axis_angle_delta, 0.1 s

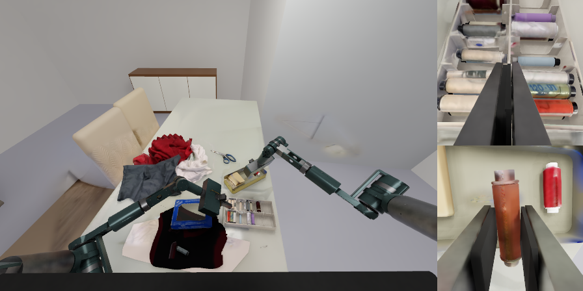R 663 -210 91, 36 1 -93, 47 -86 17, 14. L 463 -55 75, -7 -78 -62, -100 8 1, 0. Base. Camera 104 0 780, 76 -1 -66, 0 -100 0

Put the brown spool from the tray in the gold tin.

right position: 4.0 -1.4 2.2; rotation: -0.70 -0.50 0.51 10.0; gripper: 0.9
left position: 0.0 0.0 0.0; rotation: -0.46 0.89 0.08 0.1
base: 0.0 0.0 0.0
